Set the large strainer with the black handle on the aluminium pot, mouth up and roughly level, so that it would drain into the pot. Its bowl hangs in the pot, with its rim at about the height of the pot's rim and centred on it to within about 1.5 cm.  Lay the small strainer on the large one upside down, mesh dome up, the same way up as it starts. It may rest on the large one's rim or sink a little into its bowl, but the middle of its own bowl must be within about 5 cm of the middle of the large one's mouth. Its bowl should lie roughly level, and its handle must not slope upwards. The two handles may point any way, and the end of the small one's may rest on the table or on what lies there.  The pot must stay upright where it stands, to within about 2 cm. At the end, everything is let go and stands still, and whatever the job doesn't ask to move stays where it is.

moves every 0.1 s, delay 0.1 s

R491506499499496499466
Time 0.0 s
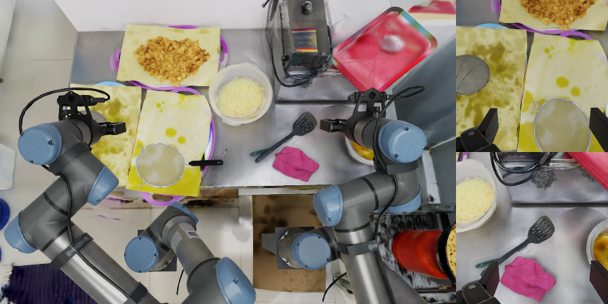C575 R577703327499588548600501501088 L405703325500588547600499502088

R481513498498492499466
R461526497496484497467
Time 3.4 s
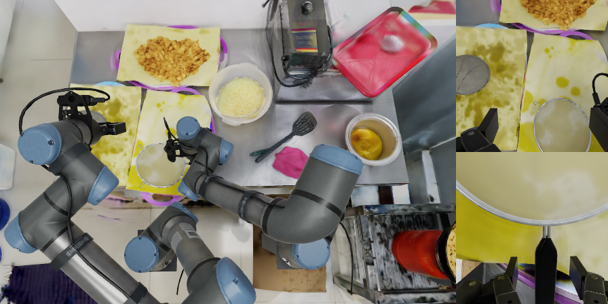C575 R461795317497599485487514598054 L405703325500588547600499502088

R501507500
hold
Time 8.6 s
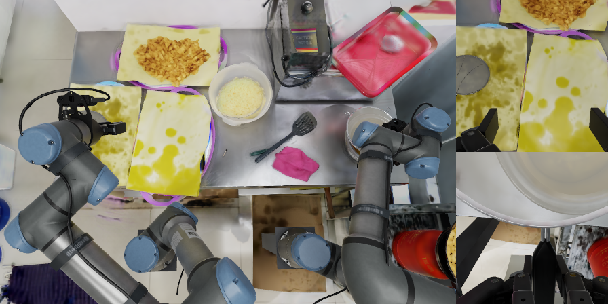C575 R637762303499597478600502506025 L405703325500588547600499502088

R519500500499505499490
R509500499
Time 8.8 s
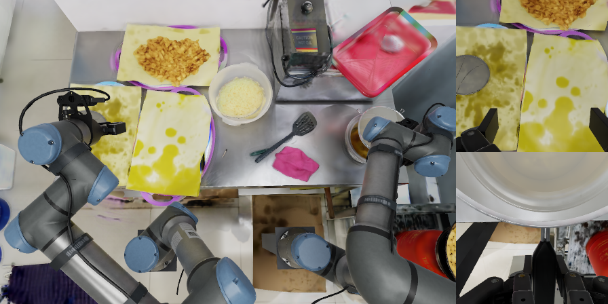C575 R644762303499597477600501499025 L405703325500588547600499502088

hold
hold
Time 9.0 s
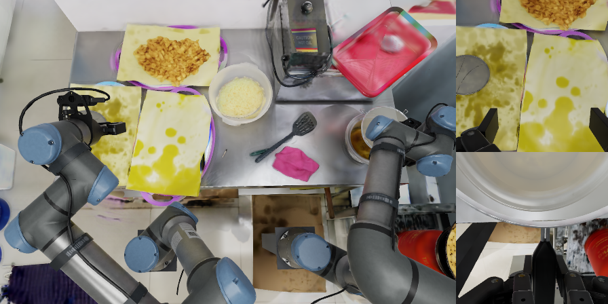C575 R645762303499597477600501498025 L405703325500588547600499502088

hold
R498509500
R497517499
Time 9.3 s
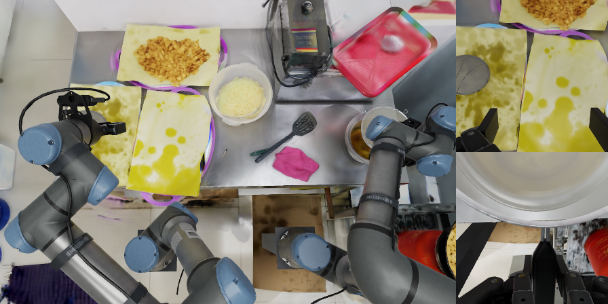C575 R645762303499597477600501498025 L405703325500588547600499502088

R496533499
R497542499
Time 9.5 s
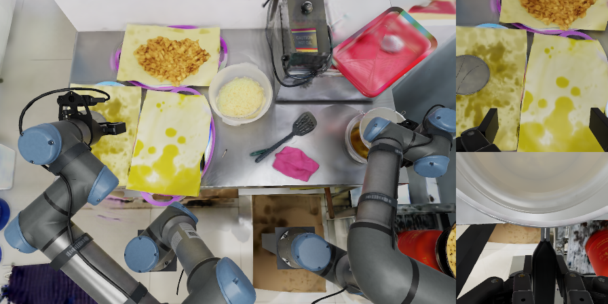C575 R644766303499597477600500498025 L405703325500588547600499502088

R498540500
R499531500
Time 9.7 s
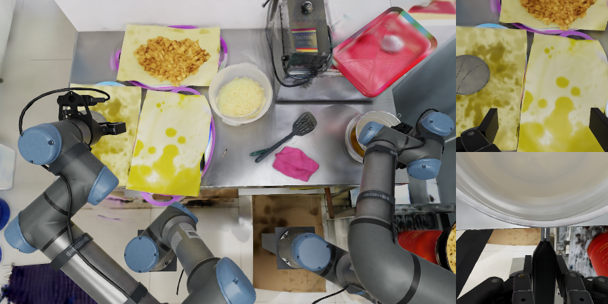C575 R644773303499597477600500498025 L405703325500588547600499502088

R499521500
R499518500
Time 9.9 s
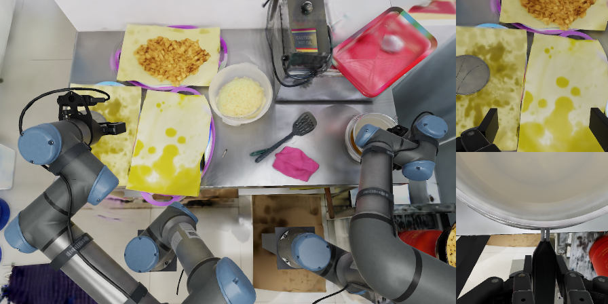C575 R644778303499597477600500498025 L405703325500588547600499502088

R499510500
R500504500
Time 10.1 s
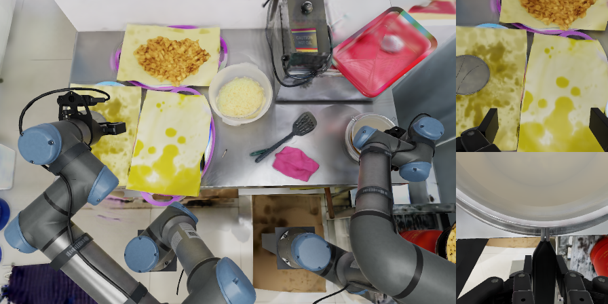C575 R644781303499597477600500498025 L405703325500588547600499502088

hold
hold
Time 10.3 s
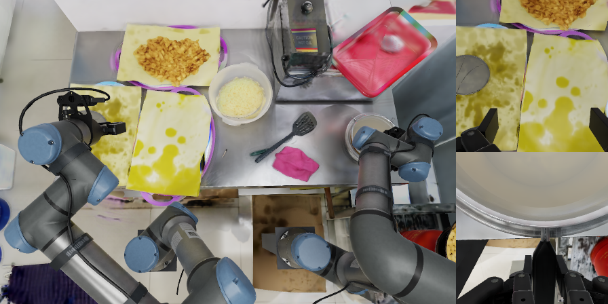C575 R644782303499597477600501498025 L405703325500588547600499502088

hold
R500500500500500500529 L492507499501501500466
R500500500500500500529 L484514499502502501466
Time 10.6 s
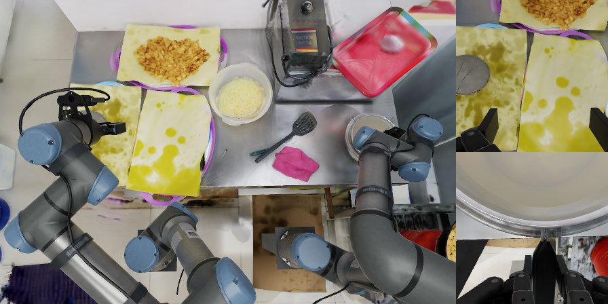C575 R644782303499597477600501498025 L405704325500588547600499501087

R500500500500500500529 L467530498504505501467
R500500500500500500520 L457539497505507502482
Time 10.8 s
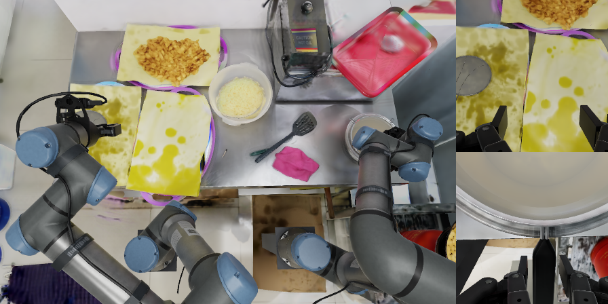C575 R644782303499597477600501498040 L401707325501588548600500500064

R500491499500500500507 L445549496506508502500
R500481498 L444550496506509503500
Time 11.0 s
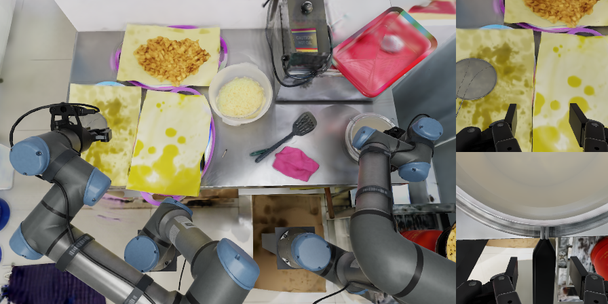C575 R644781302499597477600501498054 L393714324502586551600501495054

R504461495505498501500 L442552496506509502500
R508448494510496502500 L442552496506509502500
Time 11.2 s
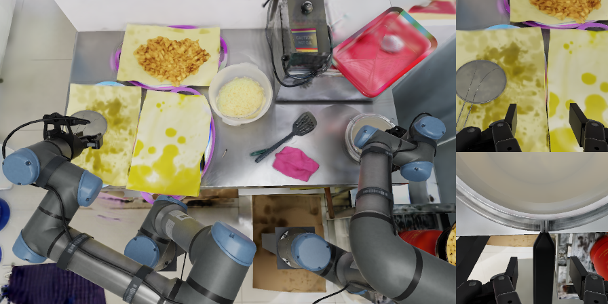C575 R644777302499597477600501499054 L382724324503584554599503490054

R515446494519492503500 L442552496506508502500
R520453497525489504500 L442553496506509503500
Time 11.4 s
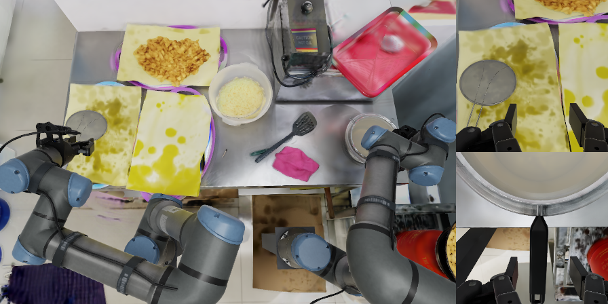C575 R645768301498599484600502502054 L372733323505582557599504484054

R523460497529487505500 L443552496506509503500
R523462498529487505500 L442552496506509502500
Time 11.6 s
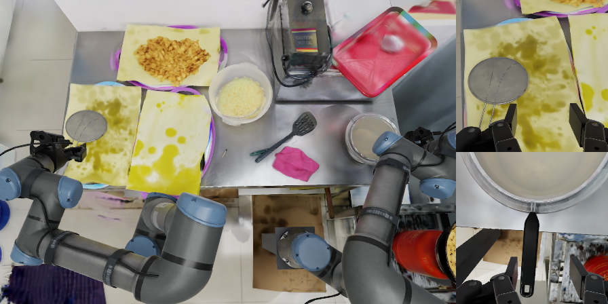C575 R649760301496600500599504510054 L362742322507580560598507479054

R523463498529487505500 L443552496506508502500
R524463498529487505500 L442553496506509502500
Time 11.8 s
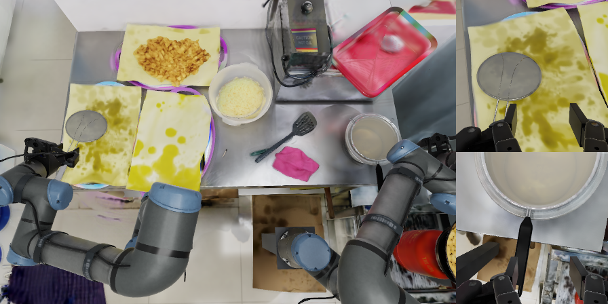C575 R653753300491598518598505519054 L351751321509578562596509474054

R523464498528488505500 L445551496506509502500
R521466499526488504500 L446548496506508502500
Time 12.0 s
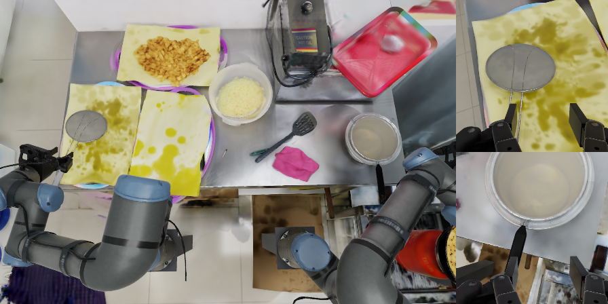C575 R657746300486593534596504527054 L341761321512576564594512469054

R516475499520491503500 L459537497505506502500
R512482498514493502500 L469527498504504501500
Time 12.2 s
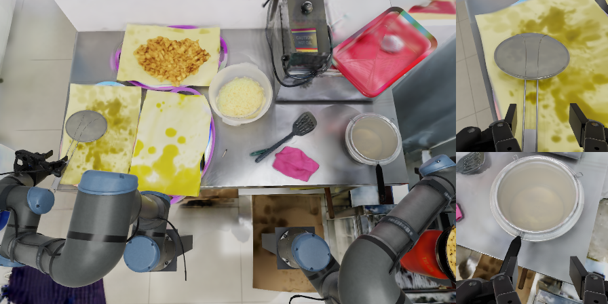C575 R661740300481586547594502535054 L332769320514573566593514465054

R505492499507497501500 L485512499
R502497499 L493505500
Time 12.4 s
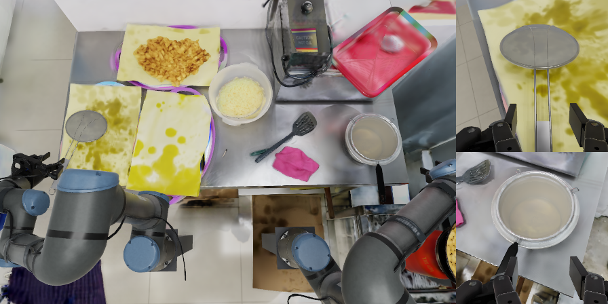C575 R663738300478582553592500538054 L327774319515572568592515463054

R500501500
hold
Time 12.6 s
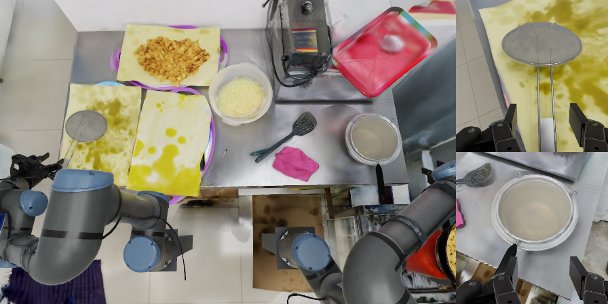C575 R663737300477581554592499539054 L326774319515572568592515463054

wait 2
L501510502
L501520504499500501500
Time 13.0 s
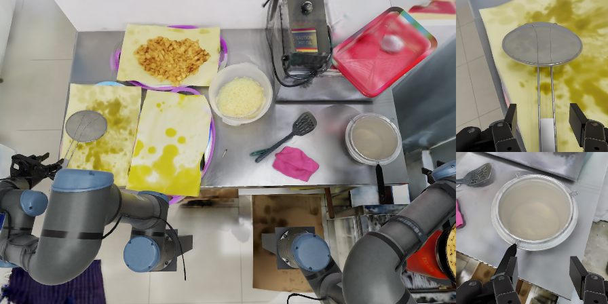C575 R663737300478581555592499539054 L326775320515572568592515463054

L502537508
L503546510499500502500
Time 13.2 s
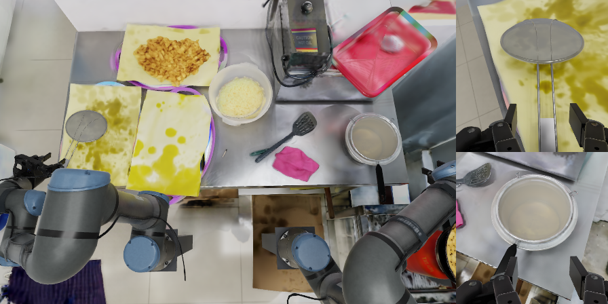C575 R663737300478581555592499539054 L326779320515572568592516463054

L503543509
L503532506
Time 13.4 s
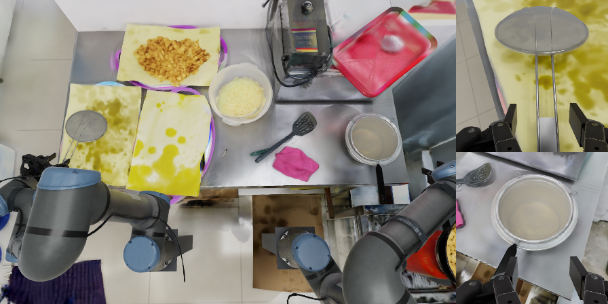C575 R663737299478581554592499539054 L327787322514573567591517463054

L501515502
L501507501
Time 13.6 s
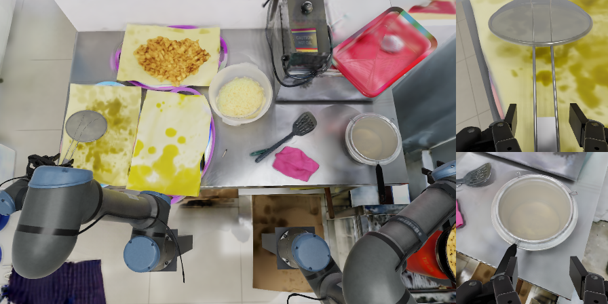C575 R663737299477581554592499539054 L327792323514573567591517463054

hold
hold
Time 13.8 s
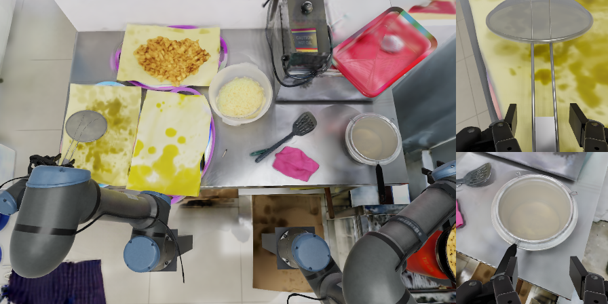C575 R663737299477581554592499539054 L327793323514573567591517463054

L500500500500499500460
L500501500500499500460
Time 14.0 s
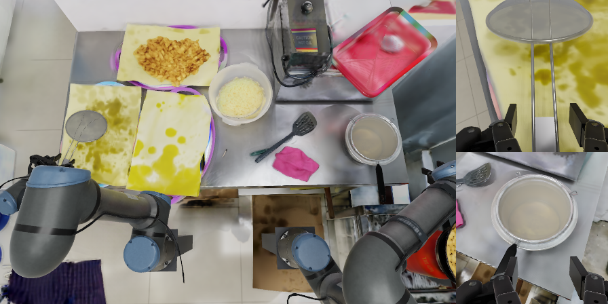C575 R663737299477581554592499539054 L327793323514573567591517463054

L500501500500500500460
L500500500500500500461
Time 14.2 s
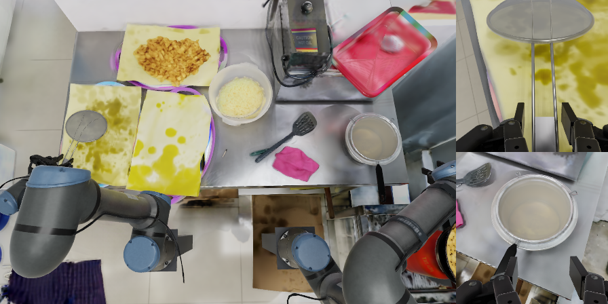C575 R663737299477581554592499539054 L327793323513573567592517464032

L500499500500500500475
L500499500500500500475
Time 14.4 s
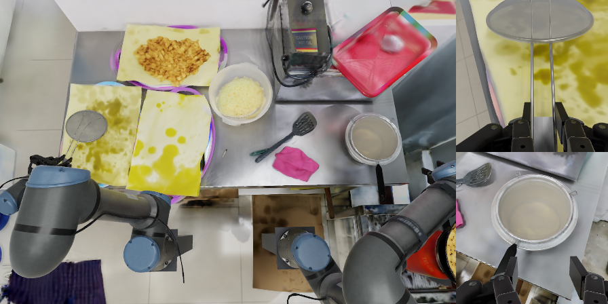C575 R663737299477581554592499539054 L327793323513573567592517463025

L500492500500500500475
L500484500
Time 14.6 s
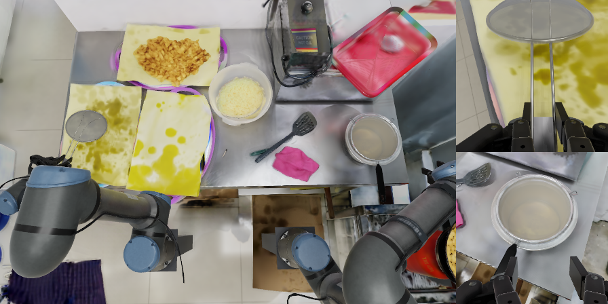C575 R663737299477581554592499539054 L327793323514573567592517463025

L502467500
L506457499
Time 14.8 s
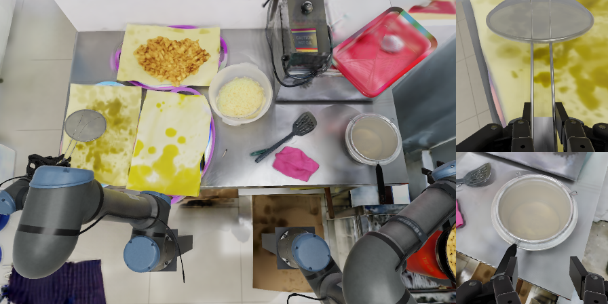C575 R663737299477581554592499539054 L327789323514573567592517464025

L514451499
L521454498
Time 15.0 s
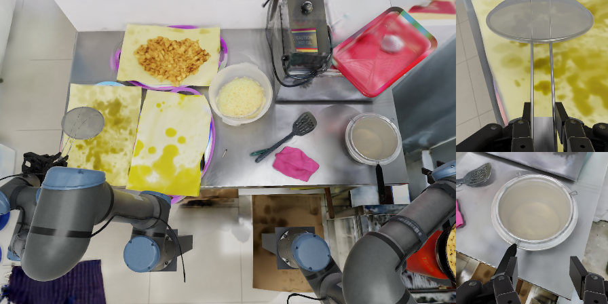C575 R663737299477581554592499539054 L329781323514573567592517464025

L521465499
L518476499
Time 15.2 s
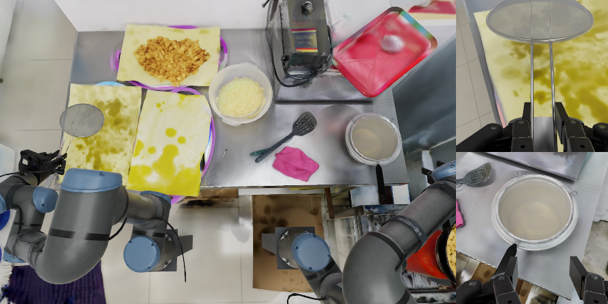C575 R663737299477581554592499539054 L332773323513573567592517464025

L509490500
L504496499
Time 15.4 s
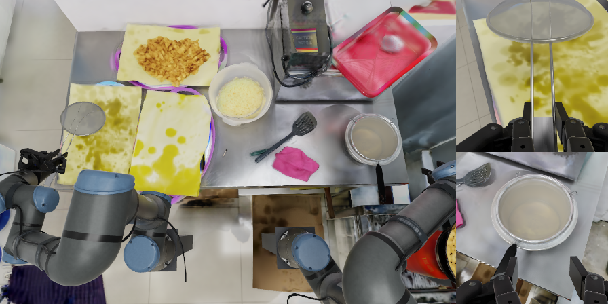C575 R663737299477581554592499539054 L335770323513573567592517464025

hold
hold
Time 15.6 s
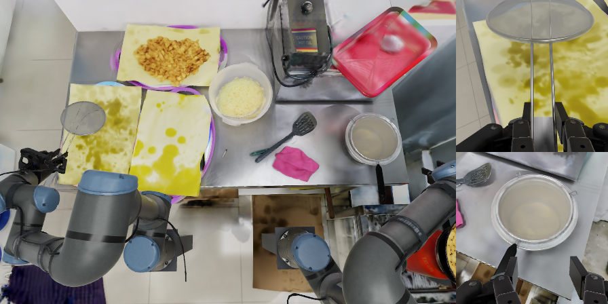C575 R663737299477581554592499539054 L336769323513573567592517464025

L511500502500502500490
L521499504500503499490
L543497508500506498490
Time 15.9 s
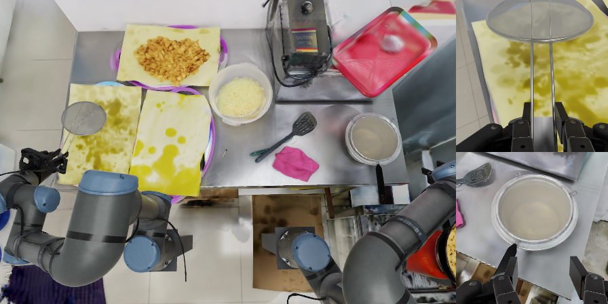C575 R663737299477581554592499539054 L337769323514573567591517463025

L557496510500508497490
L571495513500510497490
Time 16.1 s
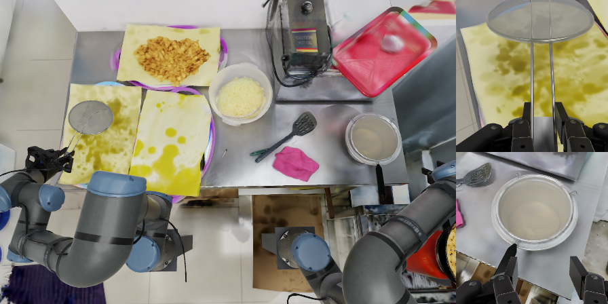C575 R663737299477581554592499539054 L345769325518572567590515459025

L574495513500510497490
L576496513501510497490
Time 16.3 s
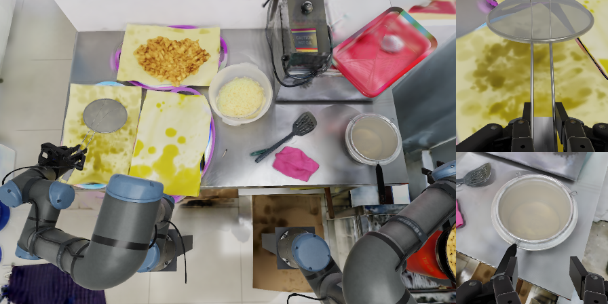C575 R663737299477581554592499539054 L358768327523572565587514454025

L576496512501510497490
L576496511501510497490
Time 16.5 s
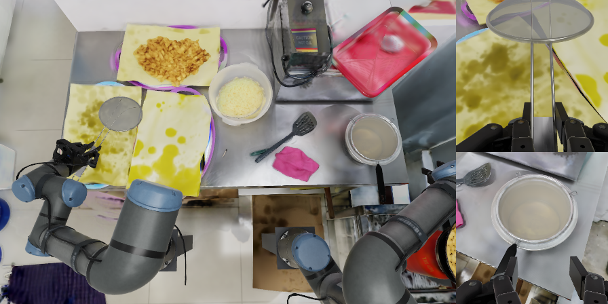C575 R663737299477581554592499539054 L372767329529571564585512448025

L577496510500510497490
L577497508500510496490
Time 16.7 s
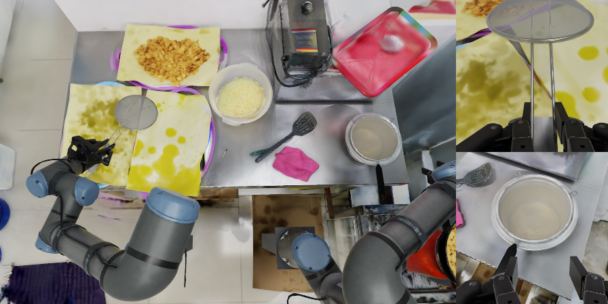C575 R663737299477581554592499539054 L385766331534570562581511443025

L577497507500510496490
L577497505500510496490
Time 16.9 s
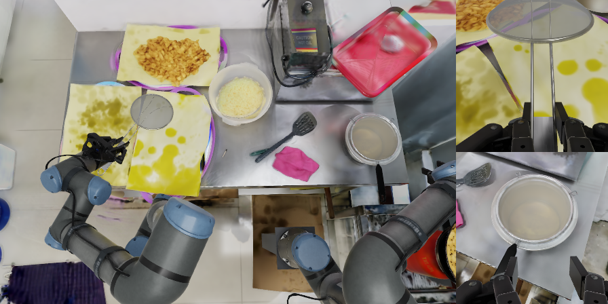C575 R663737299477581554592499539054 L399766333540570560578509438025

L577498505501510497490
L577498503501509497490
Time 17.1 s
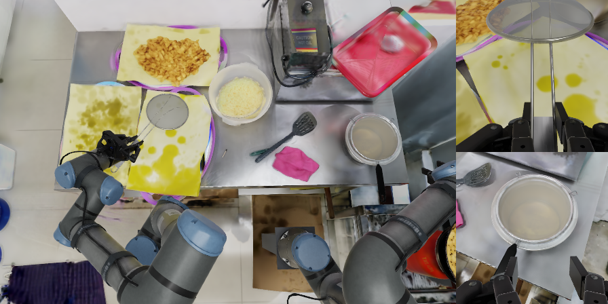C575 R663737299477581554592499539054 L413765334545569557574507433025

L577499501501509497490
L577499499500509497490
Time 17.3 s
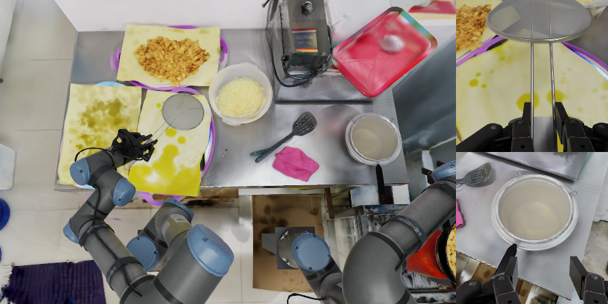C575 R663737299477581554592499539054 L427765335549567555570507429025

L577500498500509497490
L577500496500508497490
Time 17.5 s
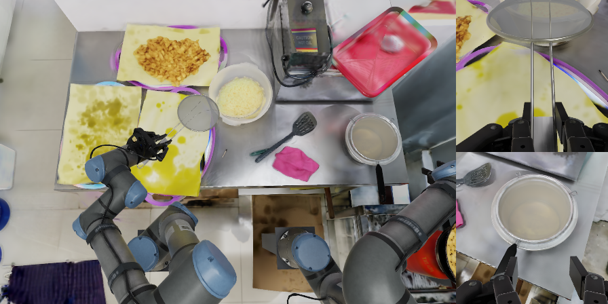C575 R663737299477581554592499539054 L441765334554566552566506425025

L577501493500508497490
L577501491500508497490
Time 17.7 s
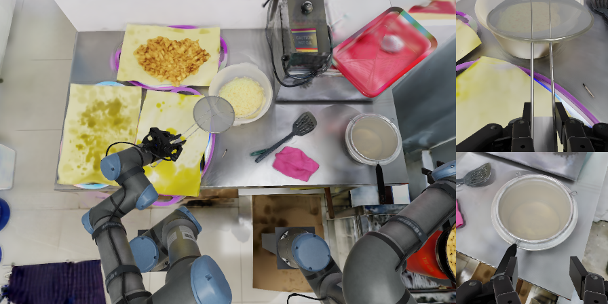C575 R663737299477581554592499539054 L454765334557565549562505422025

L577502490500508497490
L576503488500507497490
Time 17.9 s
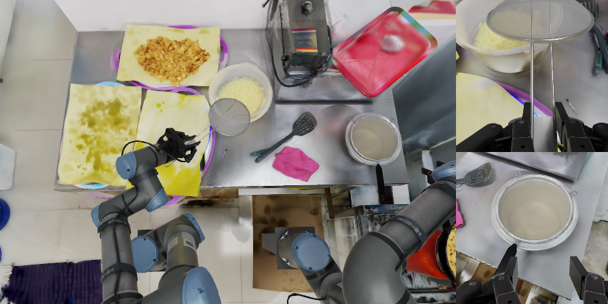C575 R663737299477581554592499539054 L468765332561564547558504419025

L576504486500507497490
L575504483500507497490
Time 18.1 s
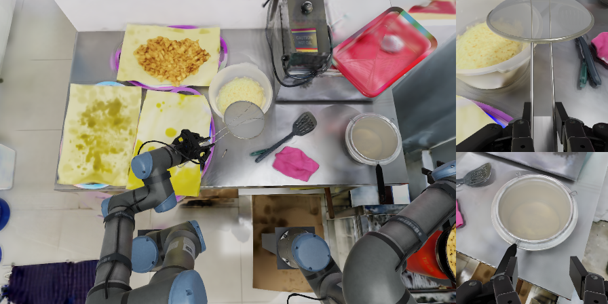C575 R663737299477581554592499539054 L482765330564563544554503416025

L575504482500506497490
L574504482500506498490
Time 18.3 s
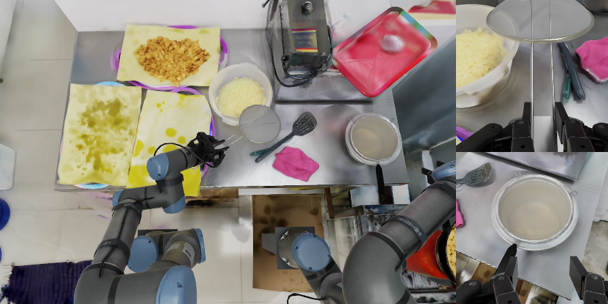C575 R663737299477581554592499539054 L496766327567562541551502414025

L575504482500506498490
L575505483500507498490
